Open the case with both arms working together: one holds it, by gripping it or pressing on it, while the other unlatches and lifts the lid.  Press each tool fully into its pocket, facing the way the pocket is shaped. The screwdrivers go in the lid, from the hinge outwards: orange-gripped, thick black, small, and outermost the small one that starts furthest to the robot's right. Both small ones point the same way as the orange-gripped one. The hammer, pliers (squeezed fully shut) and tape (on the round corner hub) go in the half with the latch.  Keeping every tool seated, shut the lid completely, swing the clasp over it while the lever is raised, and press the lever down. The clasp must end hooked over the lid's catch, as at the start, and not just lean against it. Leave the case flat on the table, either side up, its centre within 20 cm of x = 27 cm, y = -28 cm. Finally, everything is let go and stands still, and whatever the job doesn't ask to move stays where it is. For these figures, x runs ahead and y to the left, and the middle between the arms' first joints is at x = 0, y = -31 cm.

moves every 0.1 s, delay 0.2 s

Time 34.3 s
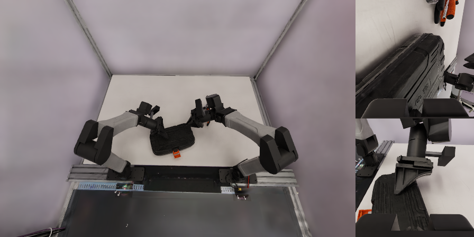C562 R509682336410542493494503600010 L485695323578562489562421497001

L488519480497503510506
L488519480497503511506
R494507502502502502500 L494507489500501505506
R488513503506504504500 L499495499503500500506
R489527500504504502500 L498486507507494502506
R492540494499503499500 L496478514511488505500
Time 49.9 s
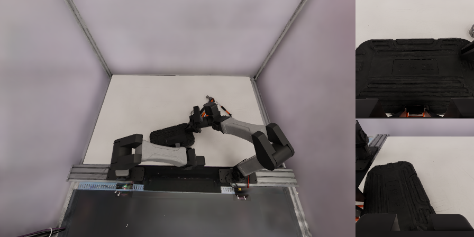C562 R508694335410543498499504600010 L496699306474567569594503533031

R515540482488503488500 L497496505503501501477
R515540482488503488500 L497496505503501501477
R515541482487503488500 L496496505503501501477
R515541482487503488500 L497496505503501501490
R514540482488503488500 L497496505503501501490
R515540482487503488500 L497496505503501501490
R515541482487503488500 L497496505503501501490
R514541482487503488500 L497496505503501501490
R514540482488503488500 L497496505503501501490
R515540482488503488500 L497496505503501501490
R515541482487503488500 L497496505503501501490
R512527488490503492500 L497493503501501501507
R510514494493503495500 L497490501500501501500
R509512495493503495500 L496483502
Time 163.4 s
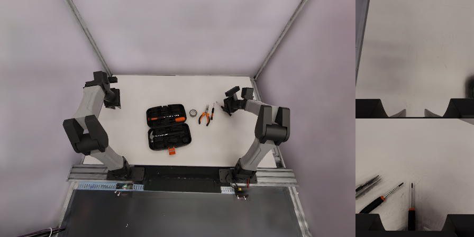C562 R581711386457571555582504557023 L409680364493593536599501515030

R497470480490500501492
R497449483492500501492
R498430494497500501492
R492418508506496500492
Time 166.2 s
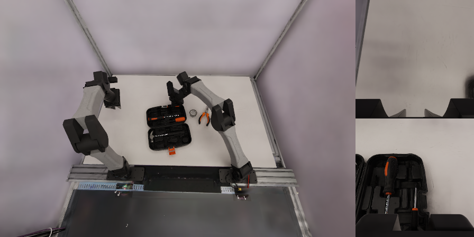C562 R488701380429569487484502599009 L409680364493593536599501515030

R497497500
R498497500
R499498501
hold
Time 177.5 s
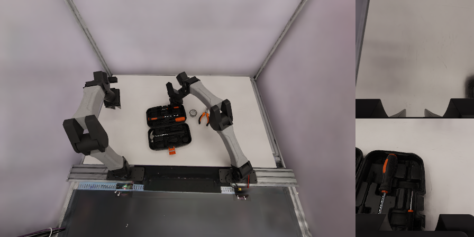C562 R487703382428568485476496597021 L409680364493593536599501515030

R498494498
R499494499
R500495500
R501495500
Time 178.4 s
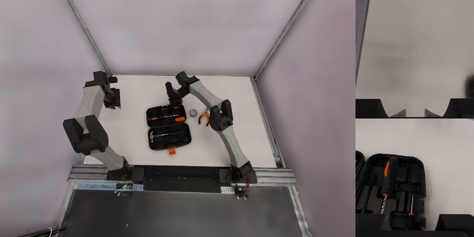C562 R486701381428568485476495597021 L409680364493593536599501515030

R501504500
R501503500
R501503500
R501503500
R501503500
R501503500
R502504498
R502505496
R502504497500500500485
R499495502503500501485
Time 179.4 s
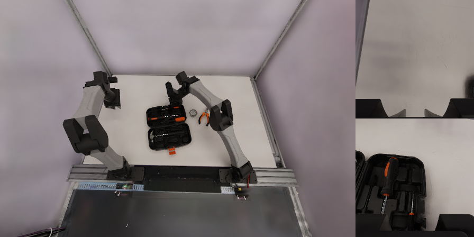C562 R486702380429568484475496597021 L409680364493593536599501515030

R497488505504500502495
R497488504504500502500
R497488504504500502500
R497488504504500502500
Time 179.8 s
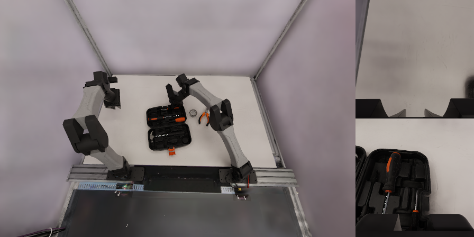C562 R487705379429569483475499597008 L409680364493593536599501515030

R497496504502500501500
R498507502500500500500
R499515501
R499520501498500498500
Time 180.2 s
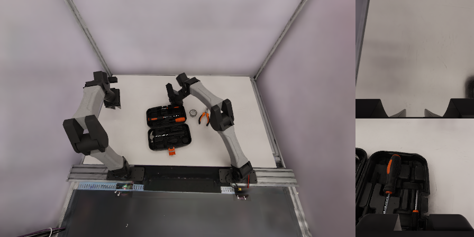C562 R487703379429568484475497597008 L409680364493593536599501515030

R500526501497501497500
R501529501497501496500
R504535500496501494500
R506540499495501493500
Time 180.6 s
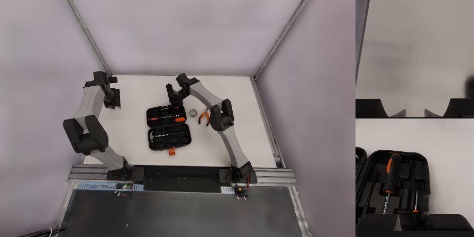C562 R487703379429569484475498597008 L409680364493593536599501515030

R508543498495502491500
R508542498495502492500
R509541497495502491500
R510544497494502491500
R512546496494502490500
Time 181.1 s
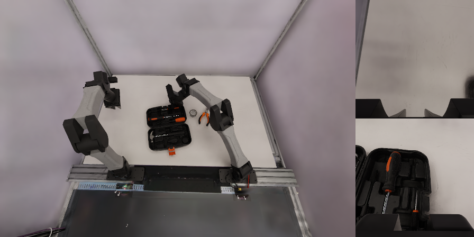C562 R487705379430569483476498597008 L409680364493593536599501515030

R512548495493502489500
R514551494493502489500
R513551494493502489500
R513550493493502489500
R513548494493502489500
R513546494493502490500
R512546493493502490500
R512546493493502490500
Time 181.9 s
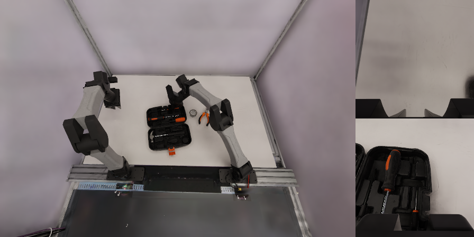C562 R488706379430570483476499597008 L409680364493593536599501515030

R512546493493502490500
R512546493493502490500
R512545493493502490500
R507528496496501494513
R501510499498500499513
R502507497498500498509
R505505491495500497500
R506484489497500498500
R506464489499500500500
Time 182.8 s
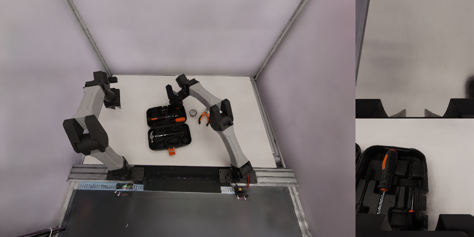C562 R487706380430570485476496597020 L409680364493593536599501515030

R505444499502506502500
R502426512506511504500
R510431517506522501500
R523444515503531496500
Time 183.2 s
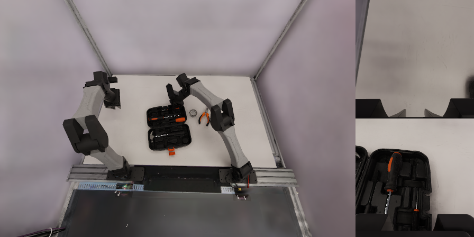C562 R489701379430570485478498598019 L409680364493593536599501515030

R540470502494541490511
R549492497489547487511
R552505497486551486506
R552508501487554486500
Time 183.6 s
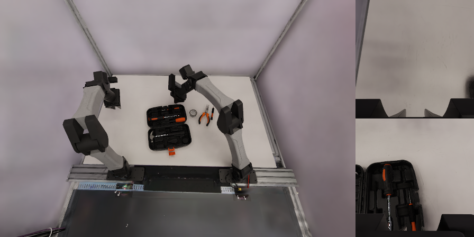C562 R495686379433574504505499600028 L409680364493593536599501515030

R547500513493555490500
R542491522498555493500
R543488521503556497500
R546489516506557499500
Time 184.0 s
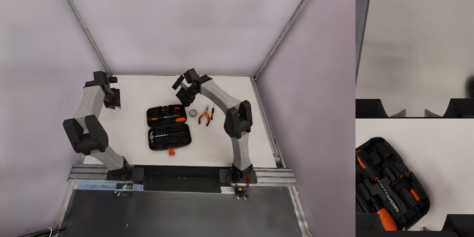C562 R511691377453586519551509585030 L409680364493593536599501515030

R552494506506557500500
R552495505508557500500
R550495507510557501500
R549495508512557501500
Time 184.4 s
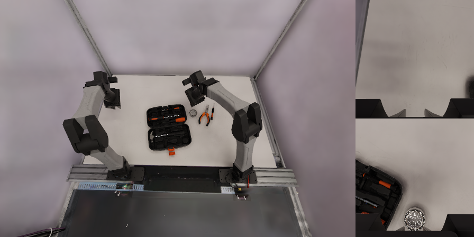C562 R527691377475589539588504548030 L409680364493593536599501515030

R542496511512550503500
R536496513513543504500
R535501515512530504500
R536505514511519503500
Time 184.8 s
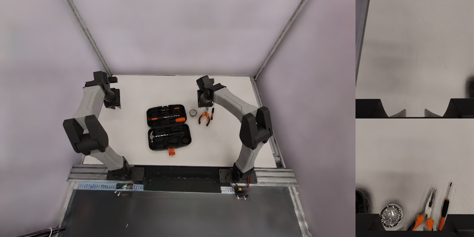C562 R543693376500587550600500499030 L409680364493593536599501515030

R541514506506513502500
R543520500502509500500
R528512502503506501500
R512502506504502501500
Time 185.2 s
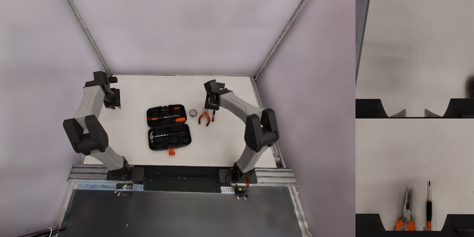C562 R556698375511585552598501478030 L409680364493593536599501515030

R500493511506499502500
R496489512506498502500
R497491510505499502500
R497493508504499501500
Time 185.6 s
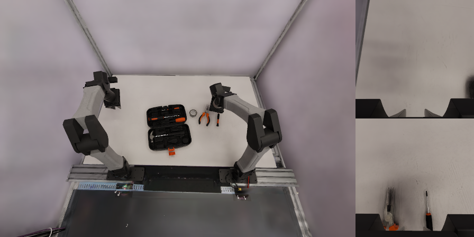C562 R563702374514585550596500473030 L409680364493593536599501515030

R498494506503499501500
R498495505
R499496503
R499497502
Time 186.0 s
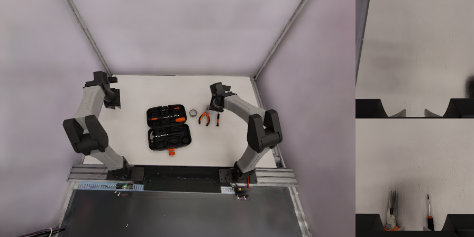C562 R562701376513584553596502473030 L409680364493593536599501515030

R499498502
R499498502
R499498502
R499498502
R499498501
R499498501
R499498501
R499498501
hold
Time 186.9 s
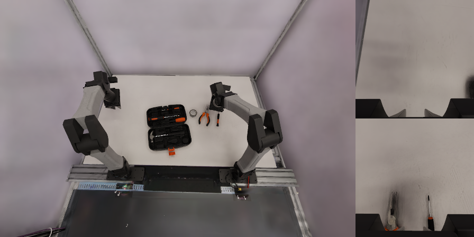C562 R562700376513583554596502474030 L409680364493593536599501515030

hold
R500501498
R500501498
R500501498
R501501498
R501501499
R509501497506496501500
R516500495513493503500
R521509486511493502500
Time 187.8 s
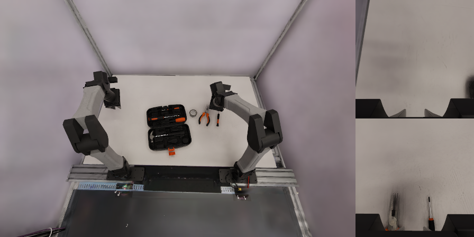C562 R562700377512583555597502474030 L409680364493593536599501515030

R522515486506496501500
R514517492503497500500
R506522494499497499500
R503524495496498499500
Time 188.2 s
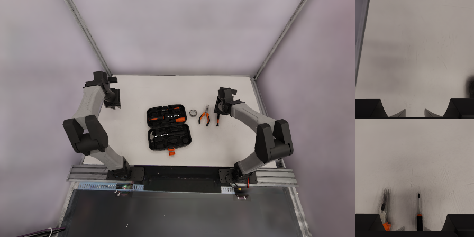C562 R568700372508578562597507478030 L409680364493593536599501515030

R502522496496499499500
R502525495495499498500
R503529493493500498500
R504532491492500497500
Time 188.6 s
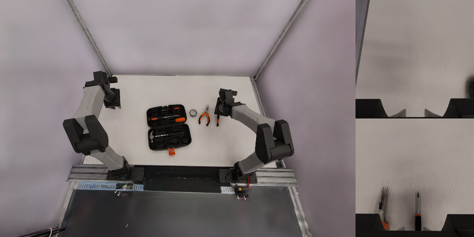C562 R569701372507578562598507480030 L409680364493593536599501515030

R504531491492500498500
R504529490492500498500
R503529489493500498500
R504530489492500498500
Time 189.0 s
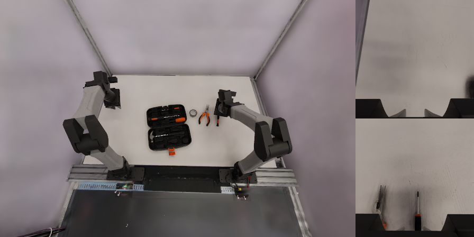C562 R569704372508579560598506480030 L409680364493593536599501515030

R504528489493500498500
R503526490493500498500
R503523490494500498500
R503522491494500498500
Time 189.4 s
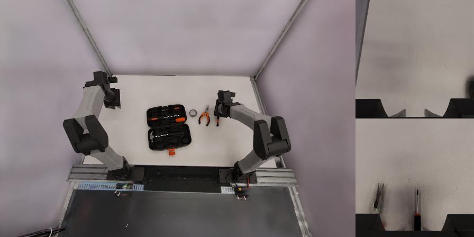C562 R569706371508581559598505480030 L409680364493593536599501515030

R503522491494500498500
R504522491494500498500
R503519491495500498500
R502512493497500499500
R501504499
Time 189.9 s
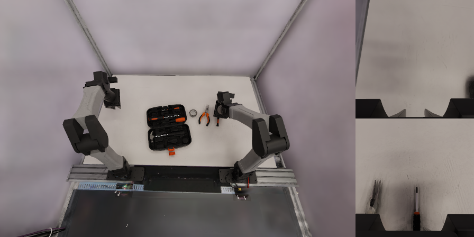C562 R569710370509583556598503480030 L409680364493593536599501515030

R500499502
R500499502
hold
hold
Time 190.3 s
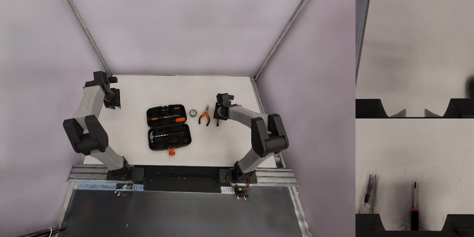C562 R569712368509584554598502480030 L409680364493593536599501515030

hold
hold
R502503492496500499470
R504506484493500498470
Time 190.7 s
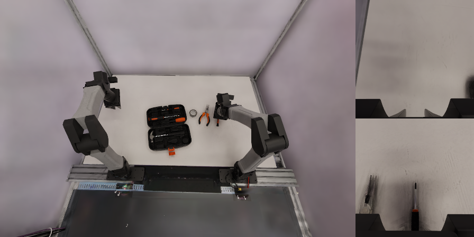C562 R569712369509583555598503480030 L409680364493593536599501515030

R505487481491500498484
R505469478490500498491
R504448482492500498491
R502429494498500499491
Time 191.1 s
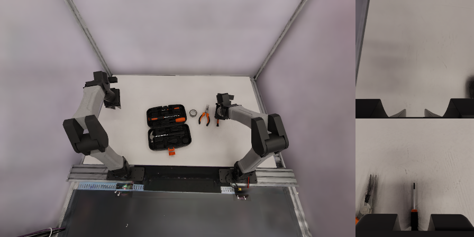C562 R570712367509585552598501480009 L409680364493593536599501515030

R490424507503490501491
R480430509504481502491
R467454502499467500491
R457473495494457498491
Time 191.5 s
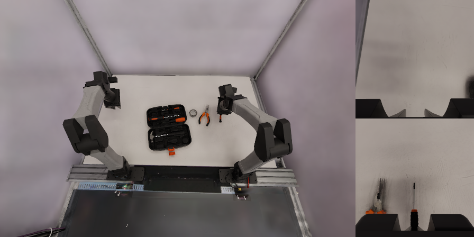C562 R569695369508585552599500483009 L409680364493593536599501515030

R446487490491449497491
R441496490489446497491
R439500493490445498491
R437498497492444499491
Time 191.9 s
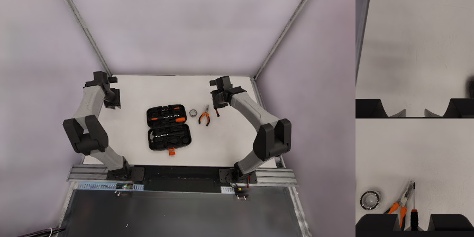C562 R556687371489586550597500522009 L409680364493593536599501515030

R435494500496444502491
R433492501499444505491
R436494494500444507491
R439496488499445508491
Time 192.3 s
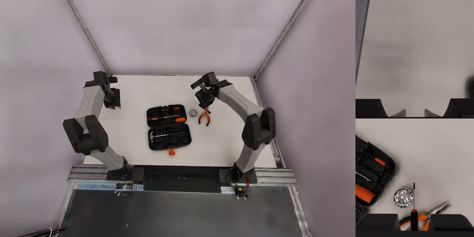C562 R535688372467589532572502569009 L409680364493593536599501515030

R443498482498446508491
R445499479496446508491
R441498496502452509491
R436496513508458511491
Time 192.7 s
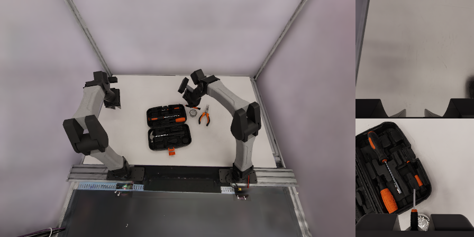C562 R516689372449585510527505596009 L409680364493593536599501515030

R445505512508471509491
R455513504505482506491
R470524489499490501491
R473528488497494499491
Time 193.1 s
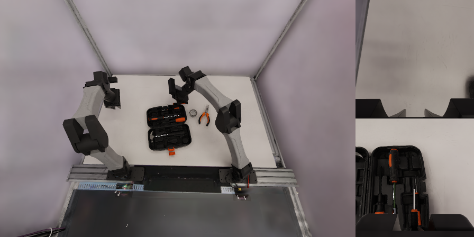C562 R497691377440580495489498599009 L409680364493593536599501515030

R480518492499496500491
R486508496
R491499499
R493497499
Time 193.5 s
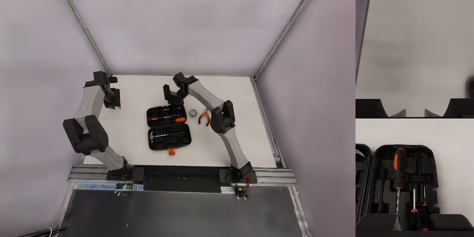C562 R491700374442581489483501599009 L409680364493593536599501515030

R494498498
R494498498
R495498498
R495498497
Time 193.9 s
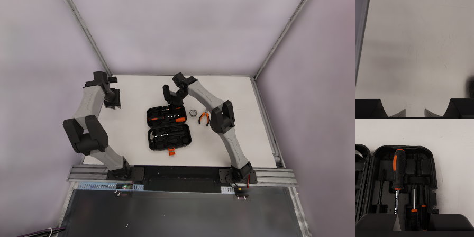C562 R491700374441580489483500598009 L409680364493593536599501515030

R496498498
R497498499
R499498500
R500498501
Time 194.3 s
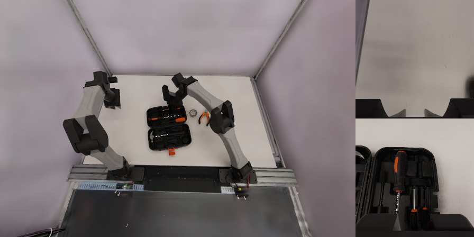C562 R490700373441580489482500598009 L409680364493593536599501515030

R500498502
R500499502
R500498501
hold
hold
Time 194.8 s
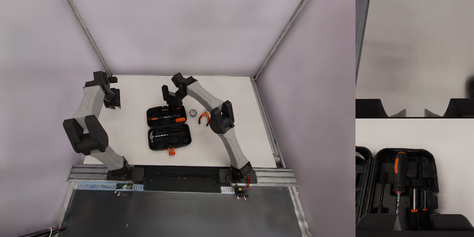C562 R489699373441580489481500598009 L409680364493593536599501515030

hold
R501505499499501499492
R501509498498501499491
R501511497498502499491
R501514497497501498491
R502517495496501498491
R503517494496501497491
R503518494496501497491
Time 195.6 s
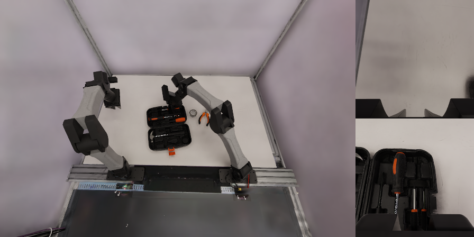C562 R489700374441580489482500598009 L409680364493593536599501515030

R503519494495501497491
R504520493495501497491
R504519493495501497491
R504514494496500497491
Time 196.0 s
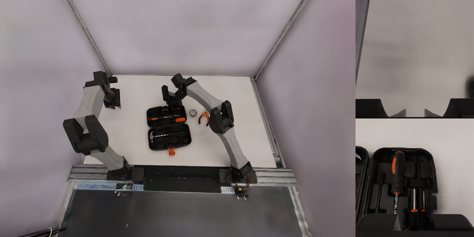C562 R489701374441580489482501598009 L409680364493593536599501515030

R503512494497500498491
R503512494497500498491
R503510494497500498491
R503508495497500498491
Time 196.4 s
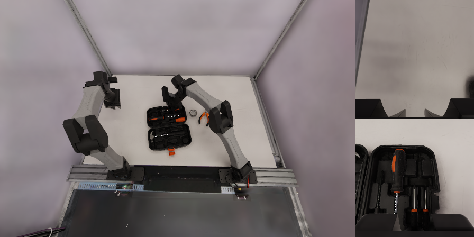C562 R489703374441580488483502598009 L409680364493593536599501515030

R502506497
R501505497
R501503497
R501501498
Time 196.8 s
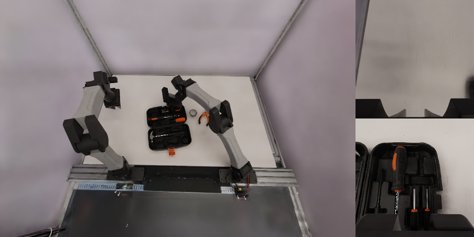C562 R489705373442581487483504598009 L409680364493593536599501515030

R502500499
R502500499
hold
hold
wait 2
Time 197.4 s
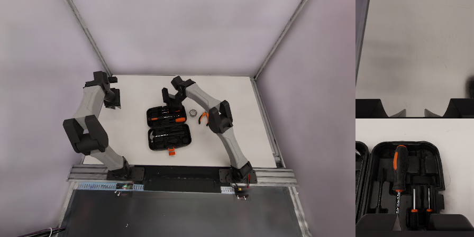C562 R490706372443581486483505598009 L409680364493593536599501515030

hold
R500498501
R499498501
R499498502
R499498502
R499498502
R499498501
R499498501
R500499501
R500499501501500500514
R500499501501500500513
R496490502503500501513
